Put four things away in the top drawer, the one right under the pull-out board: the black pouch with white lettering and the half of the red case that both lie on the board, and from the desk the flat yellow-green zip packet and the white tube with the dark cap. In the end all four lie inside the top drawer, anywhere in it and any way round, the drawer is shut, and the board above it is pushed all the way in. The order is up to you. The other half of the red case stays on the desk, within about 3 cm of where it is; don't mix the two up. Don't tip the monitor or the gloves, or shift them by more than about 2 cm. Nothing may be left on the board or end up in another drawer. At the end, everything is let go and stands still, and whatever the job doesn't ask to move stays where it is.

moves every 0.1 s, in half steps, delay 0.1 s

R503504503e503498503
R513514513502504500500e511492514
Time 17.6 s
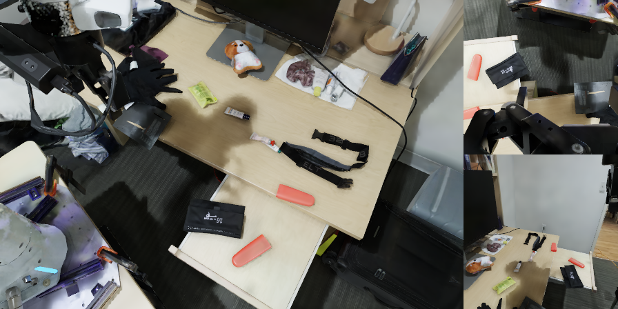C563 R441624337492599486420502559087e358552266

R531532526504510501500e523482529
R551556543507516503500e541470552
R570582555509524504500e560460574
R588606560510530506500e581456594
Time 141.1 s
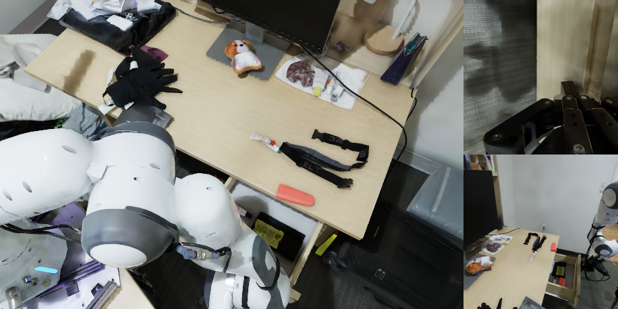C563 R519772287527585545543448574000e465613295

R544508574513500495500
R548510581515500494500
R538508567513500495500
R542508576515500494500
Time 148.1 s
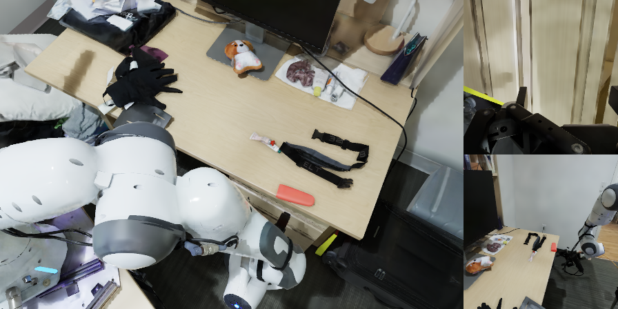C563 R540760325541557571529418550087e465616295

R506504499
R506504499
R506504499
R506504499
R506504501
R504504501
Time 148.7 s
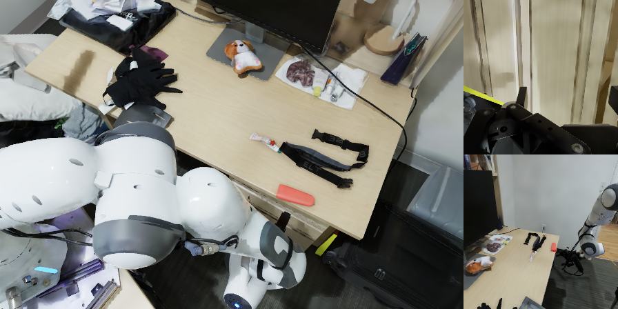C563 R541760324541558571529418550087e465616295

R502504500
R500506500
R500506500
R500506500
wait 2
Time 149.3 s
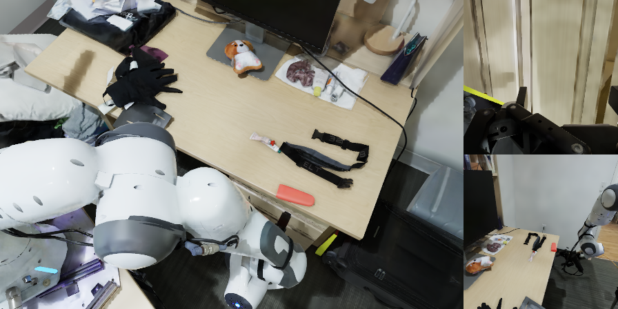C563 R541761325541558571529418550087e465617295

hold
hold
hold
hold
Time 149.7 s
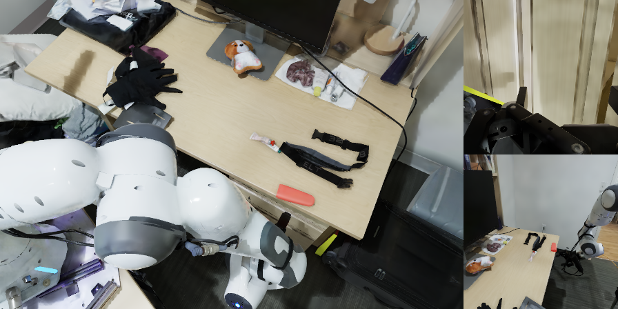C563 R541761325541558571529418550087e466617295

hold
hold
hold
hold
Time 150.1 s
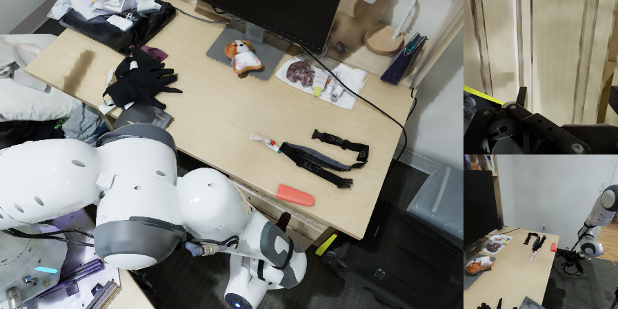C563 R541761325541558571529418550087e466617295

hold
hold
hold
hold
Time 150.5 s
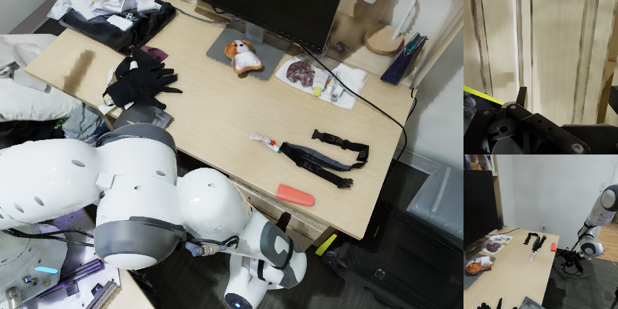C563 R541761325541558571529418550087e466617295

hold
hold
hold
hold
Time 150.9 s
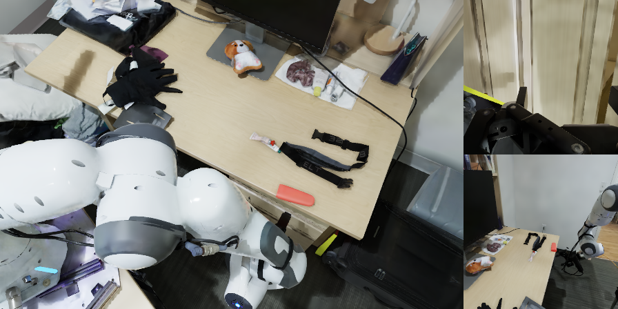C563 R541761325541558571529418550087e466617295

done
